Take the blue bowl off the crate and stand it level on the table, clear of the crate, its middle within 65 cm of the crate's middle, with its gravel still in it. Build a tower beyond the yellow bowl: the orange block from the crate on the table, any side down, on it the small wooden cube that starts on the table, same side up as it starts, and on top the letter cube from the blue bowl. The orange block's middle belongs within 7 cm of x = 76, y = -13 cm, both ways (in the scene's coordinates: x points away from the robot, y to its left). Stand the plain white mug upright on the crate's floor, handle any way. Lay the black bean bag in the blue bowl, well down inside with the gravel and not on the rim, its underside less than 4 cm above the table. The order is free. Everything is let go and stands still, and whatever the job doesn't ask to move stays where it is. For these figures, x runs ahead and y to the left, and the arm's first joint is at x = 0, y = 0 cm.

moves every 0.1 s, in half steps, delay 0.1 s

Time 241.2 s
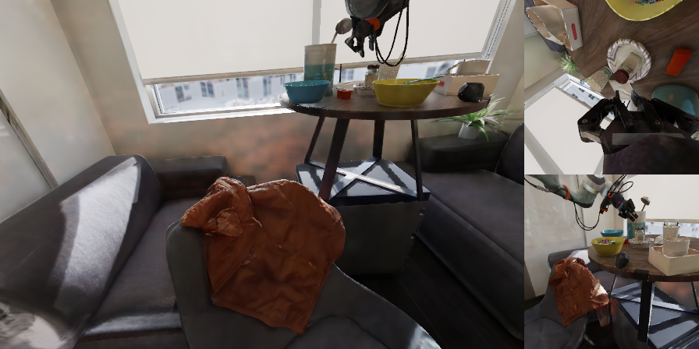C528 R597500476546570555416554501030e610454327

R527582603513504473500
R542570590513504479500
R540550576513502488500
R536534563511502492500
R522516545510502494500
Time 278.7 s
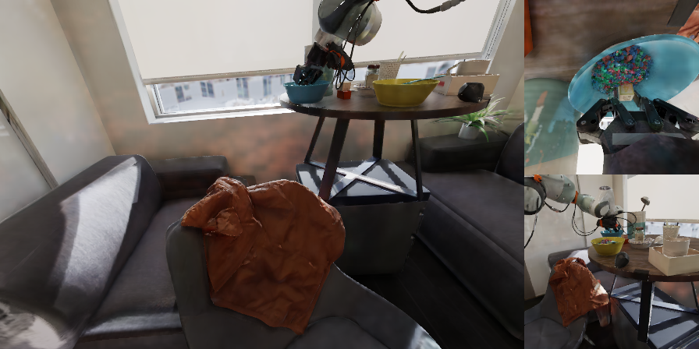C528 R533529470455583533426486434033e614469341

R501498498500500500469
R501496498500500500469
R499496497500500500469
R499496497
R499480497
R499466497
R513434497501510498490
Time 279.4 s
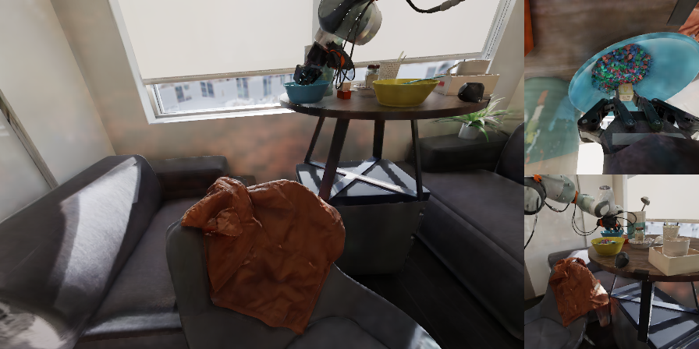C528 R533528470455583533426486434030e614468341

R529410492502520496490
R575404484502534492490
R617404476504546488490
R658428467505552487490
R681450461505556487490
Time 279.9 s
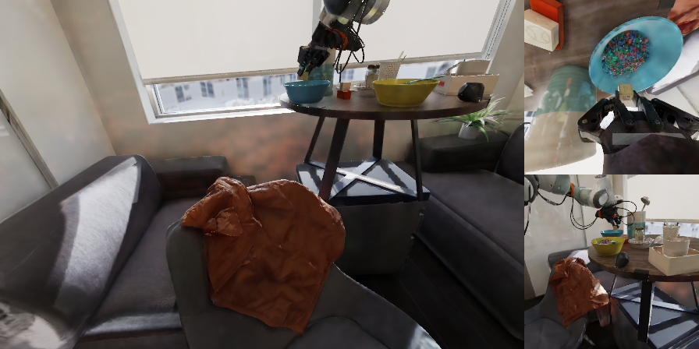C528 R541512474463582544415490448030e614462336

R681476452504556488490
R672490448503552490490
R643510447502544492490
R620522448501538494490
R578536452500526496490
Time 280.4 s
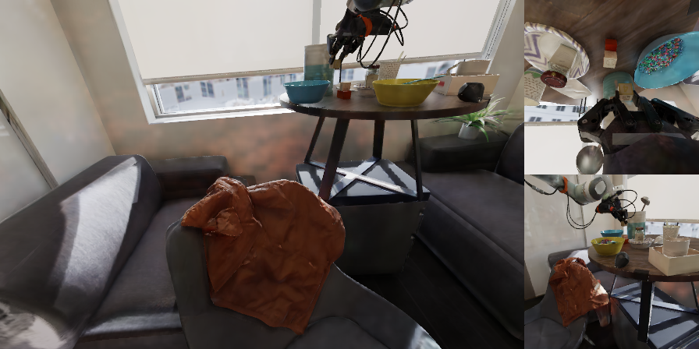C528 R571506473486581557402498478030e619448325

R546544458499516497490
R522536462496508498490
R512524468
R510510471
R511502474
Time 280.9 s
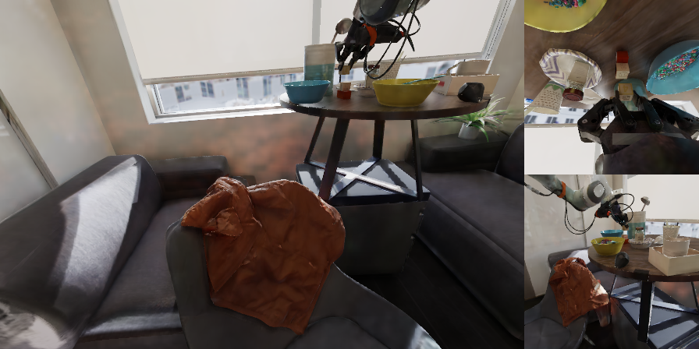C528 R577511471493581559401500487030e620445322

R513502475
R513504475
R510504476
R507504481
R502504487
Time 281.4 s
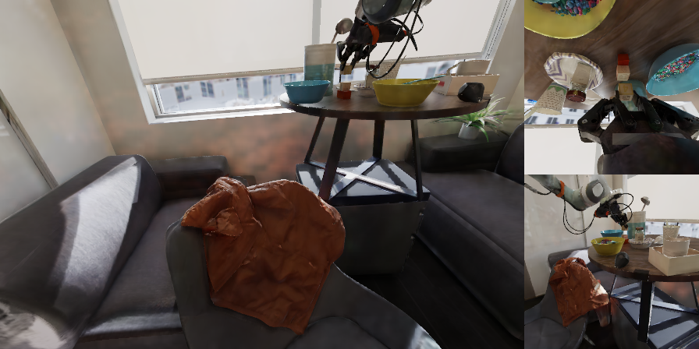C528 R579511469493581558401500488030e620444320

R500502496
hold
R497502505
R499500506
R499500506
R499500506
R497500505
R497500505
R497500505
R497500505
R499510506
R499516506
R499522506
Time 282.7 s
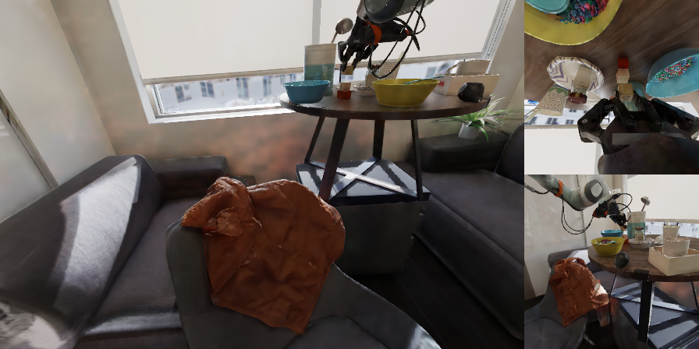C528 R579511467493581558401500488030e620443319

R499520506
R500522504
R501522503
R499522502
R500522500
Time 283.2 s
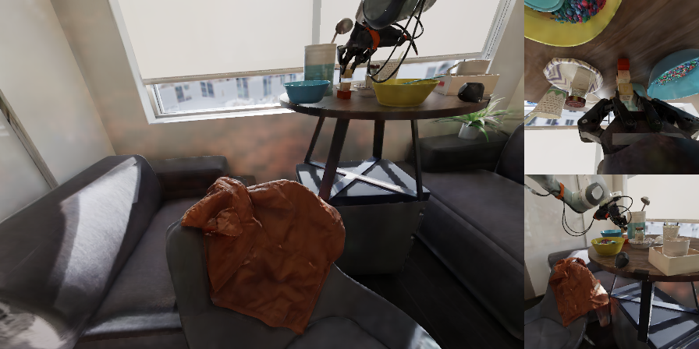C528 R579514468493581558401500488030e620444320

R500518500
R501512498
R501508498
R501506498
R501506498
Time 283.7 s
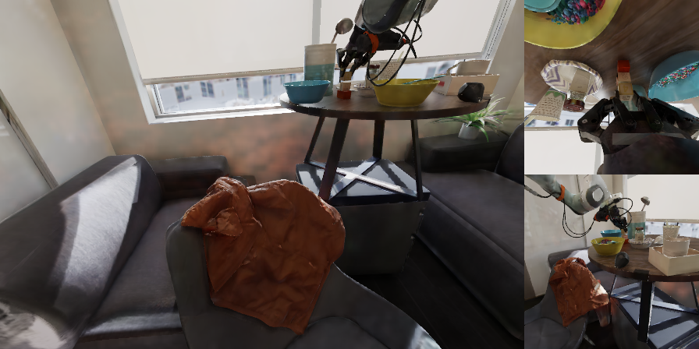C528 R579516468493581558401500488030e620445321

R501506498
R501506498
R501504498
hold
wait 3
R500498500500500500540
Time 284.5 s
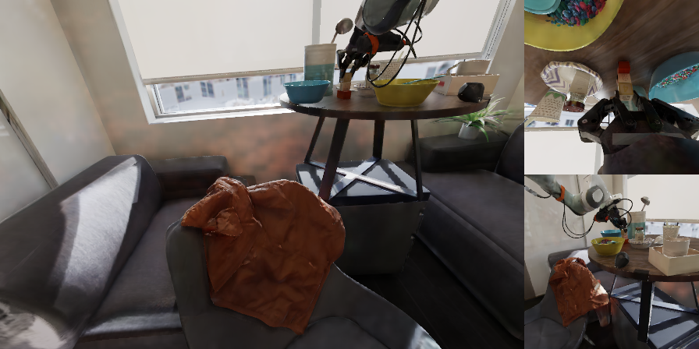C528 R579517468493581558401500488030e620445321

R500498500500500500540
R501498498500500500540
R501498498500500500538
R502482487500500500529
R503468477500500500520
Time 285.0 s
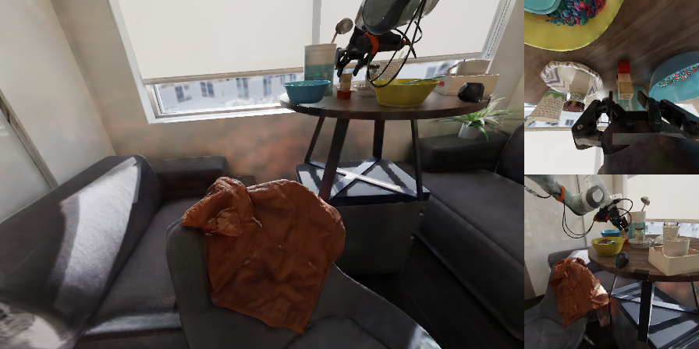C528 R579517468493581558401500488061e620444320

R522456460498498499510
R542450443494494499500
R583458416488490496500
R617468397482484495500
R641480381478480495500
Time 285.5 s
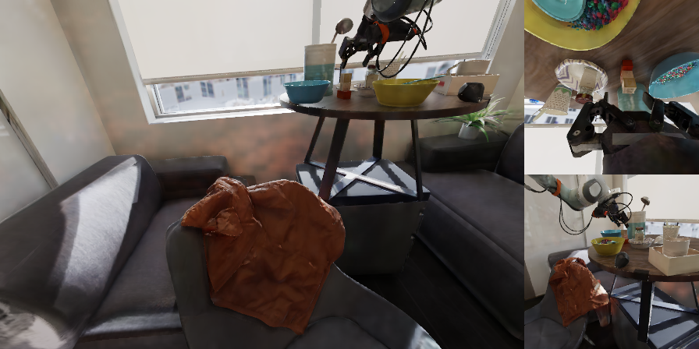C528 R585510464493581558401501486075e623440315

R649486369476478495500
R648492366476476495500
R642496365477476497500
R638498368477474497500
R639498371479474498500
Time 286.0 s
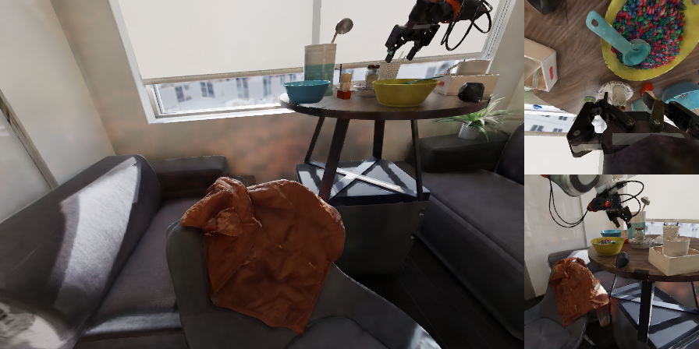C528 R616508446492589546403503477075e632432300

R639500375479474498500
R635500378480474499500
R624504388482476500500
R613508396484476501500
R589516413487478500500
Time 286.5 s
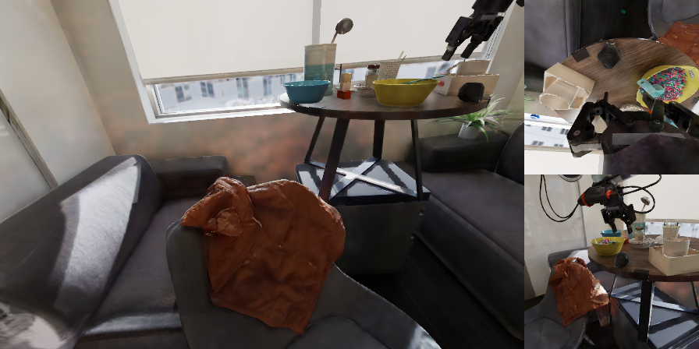C528 R646509426491594533406503465075e638429288

R571522426488480501500
R539526448492482503500
R519528462494486504500
R501518476496488504500
R491506487497490505500
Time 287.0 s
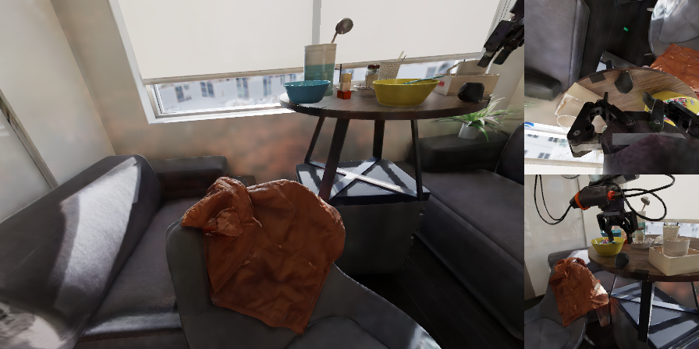C528 R660515416491596525409502459075e640429284

R488496492500492504500
R489494495500494504500
R489492495500494504500
R489492495500494504500
R489492495500494504500
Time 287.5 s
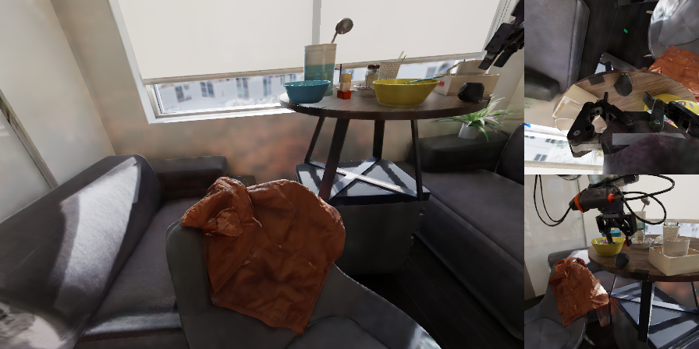C528 R660516415490596525410502457075e640429284

R493492496
R495494497
R496494500
R497498501
hold
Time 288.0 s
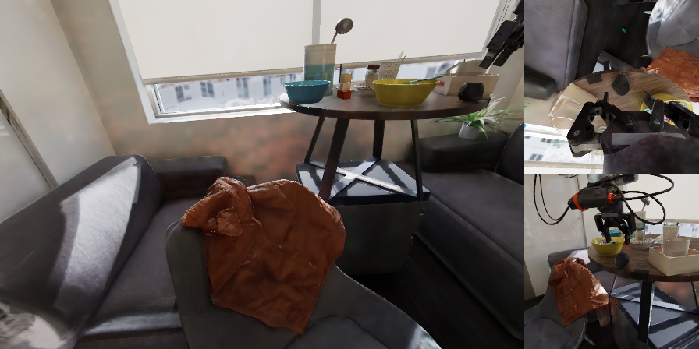C528 R659515414488596524411500455075e640429283

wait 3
R499522506
R496544512
R495574520
R493598528
R495598529
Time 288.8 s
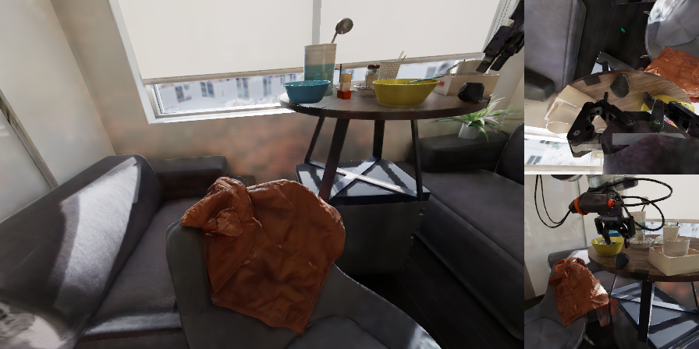C528 R658519414487596524411499455075e640429285

R495586527
R497556523
R500528518
R500512513
R498504513
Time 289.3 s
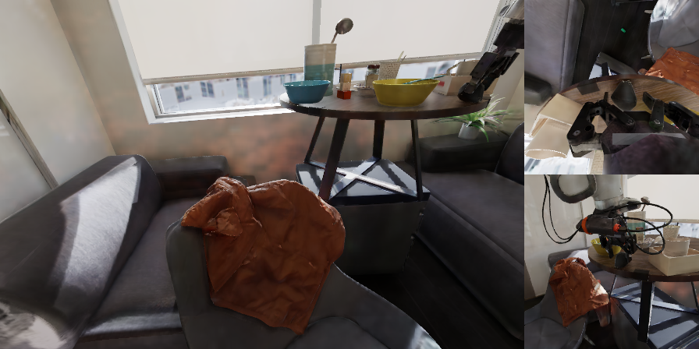C528 R657531417487597522411498455075e639430292

R499504511
R499504511
R498504508
R498506504
R501506503
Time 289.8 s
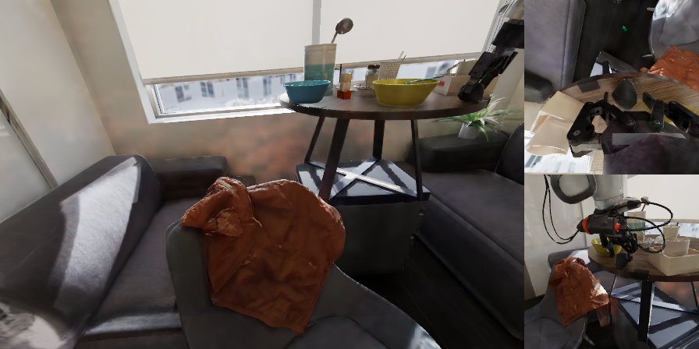C528 R657531418488596524411500455075e639430292

R502506501
R504504500
hold
hold
hold
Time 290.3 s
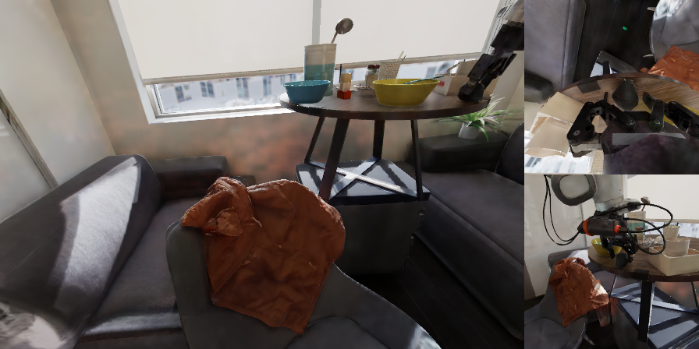C528 R657532418488596524411500455075e639430292

hold
hold
R498498499500498500460
R500496500500500500460
R500496500500500500460
R500496500500500500460
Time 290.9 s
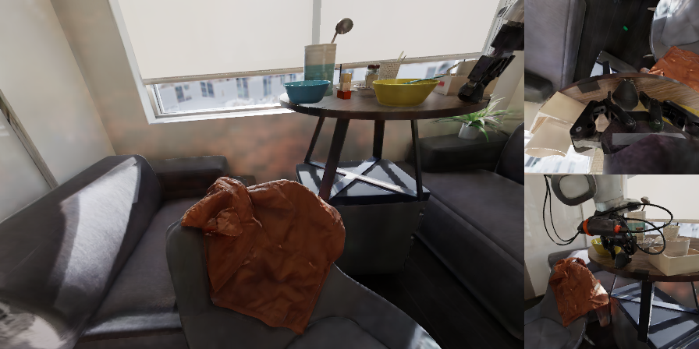C528 R657532418488596525411500455059e639430292

R500496500500500500460
R500496500500500500460
R498496499500500500460
R500496500500500500460
R500480500
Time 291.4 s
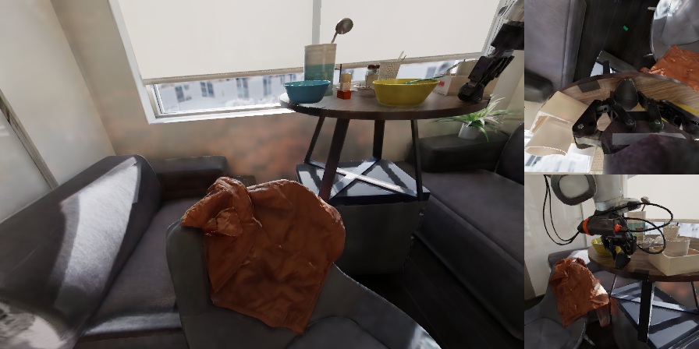C528 R657532418488596525411500455053e639430292

R500464500
R496424500
R494388499501500503490
R473352504
R455334509504502502490
R419348522
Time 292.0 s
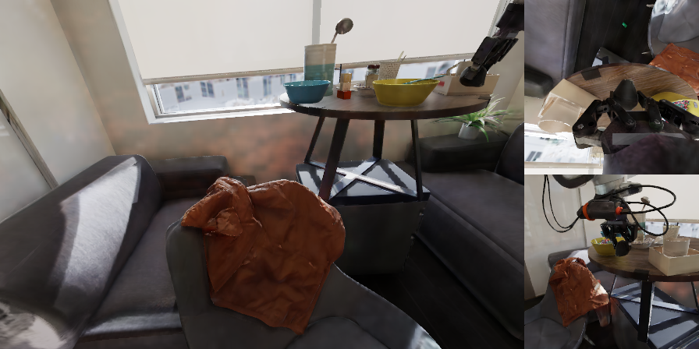C528 R655518420485595527411499454053e639429289

R391372535503502499490
R365416546503504499490
R353450556
R350484561501504498490
R353502569
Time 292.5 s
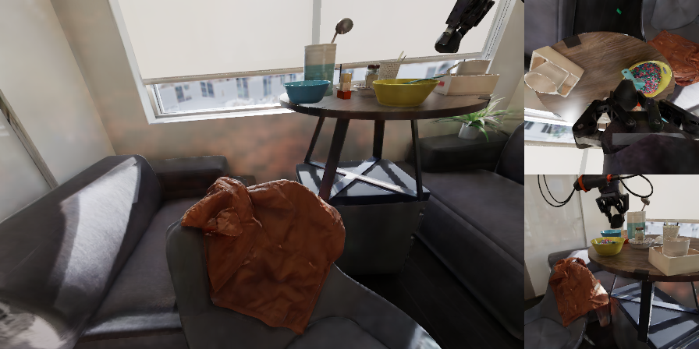C528 R631497427482593531412499453053e637429287

R355514579504506497490
R355518584505506498490
R351520586505506498490
R351518586505506498490
R350516588507506499490
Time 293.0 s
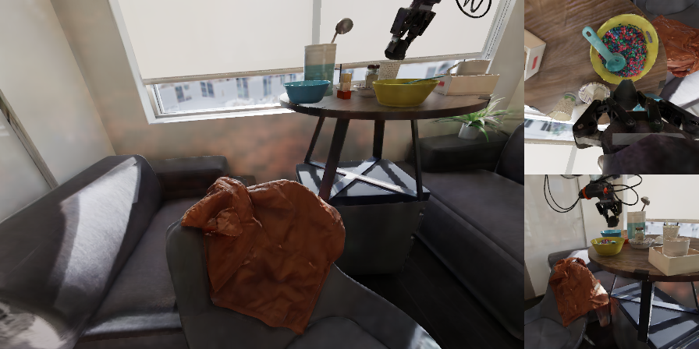C528 R601500437481592533412499453053e631432297

R348514589507506499490
R348514589506506501490
R347516591508506502490
R346520593508506502490
R347526595508506502490
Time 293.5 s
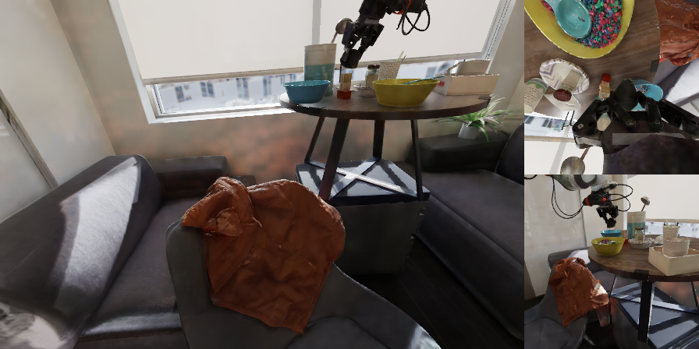C528 R571504449480591536412499453053e622439311

R356534591508506502490
R368540588508506502490
R397548576508506502490
R422552566506506501490
R456548552506506501490
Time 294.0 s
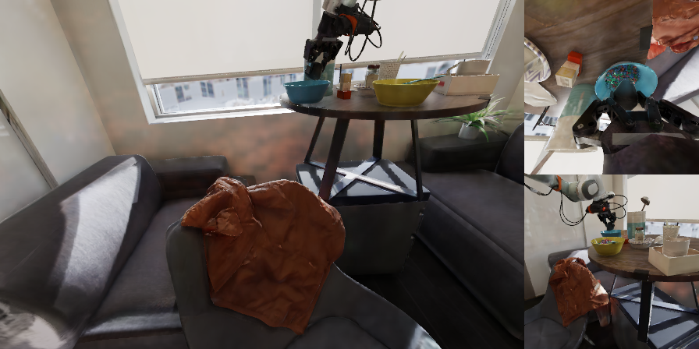C528 R545513459478590539412499453053e611451325

R479540541504506500490
R496520530504506500490
R503504521504506500490
R504492518504506500490
R505488516
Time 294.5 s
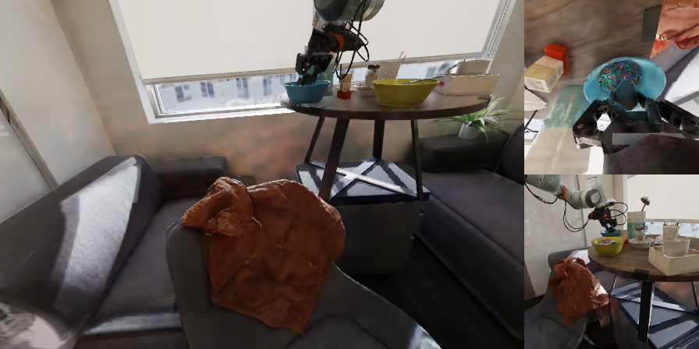C528 R540521463478589540412499453053e608457330

R506490514
R507492513
R505496512
R503498508
R501502507
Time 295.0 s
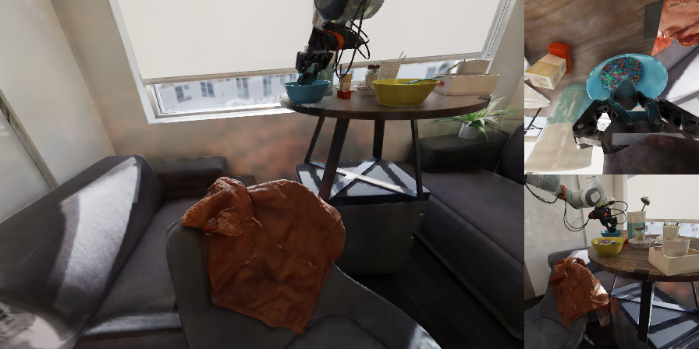C528 R541519464479588542411500455053e608457330

R498502504
hold
hold
hold
hold
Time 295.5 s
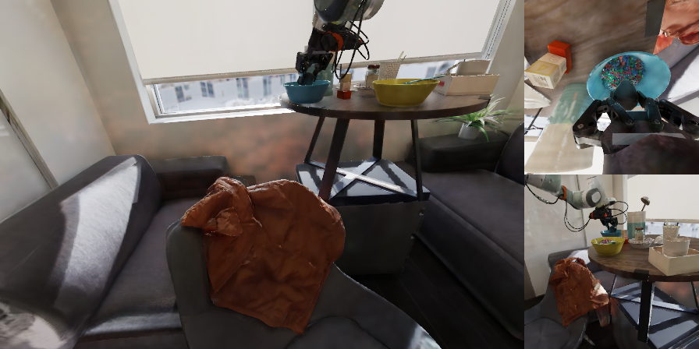C528 R541519465479588542410500455053e608458331

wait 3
R502512496
R500522496
R500530496
R500526496
R500524496
R500522496
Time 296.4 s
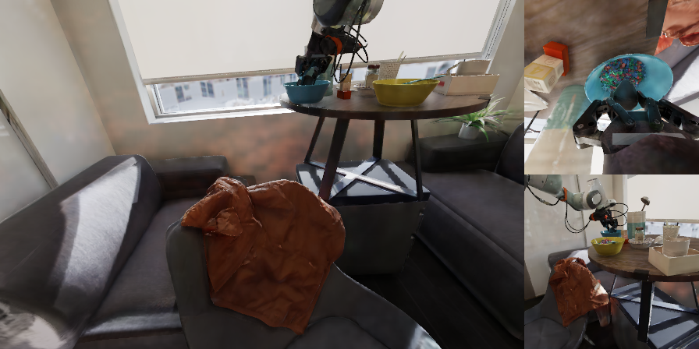C528 R540522465479589541411500455052e607458331

R501520494
R502522492
R502524492
R502518492
R502512492
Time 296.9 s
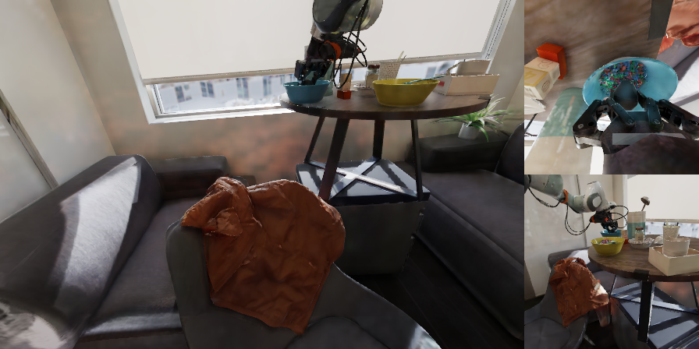C528 R540526465479589541411500455052e607459332

R502506492
R502504492
R502504492
R502504492
R504502491
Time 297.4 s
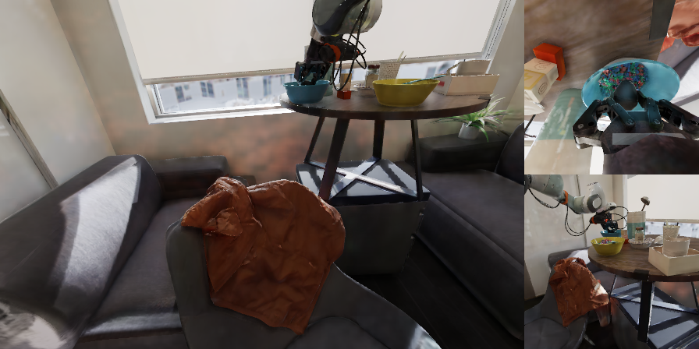C528 R540527465479588542411500455052e607459332

R504502491
R504502491
R504502491
R504502491
R504502493
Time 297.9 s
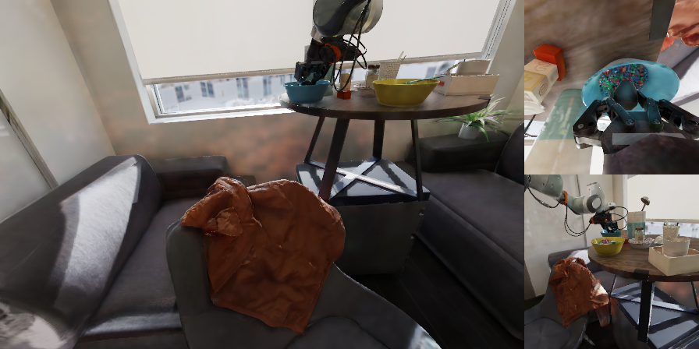C528 R540527465479588543411500455052e607459331

R502502496
hold
hold
hold
R500502500498500499520
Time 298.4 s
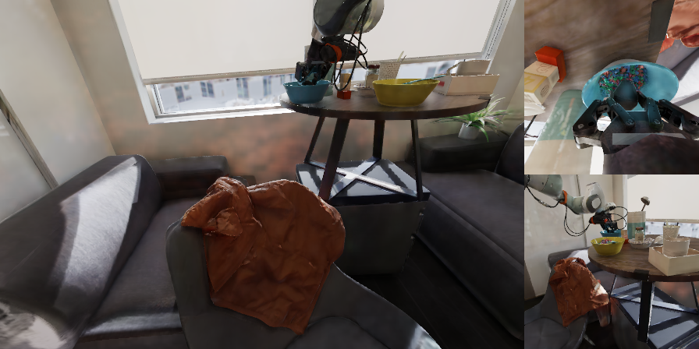C528 R540527464479588542411500455052e608458331

R501500498498500499520
R501500498498500499520
R500498500500500500514
R503476495500500500505
R506458487
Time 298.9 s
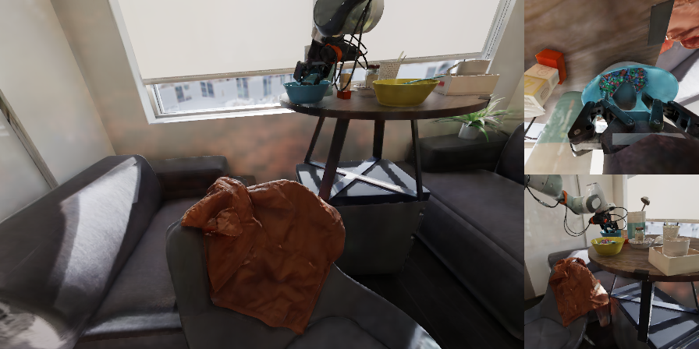C528 R541527464479589541411500455072e608458330

R515422470
R522394455
R528384445
R530388441
R524414447
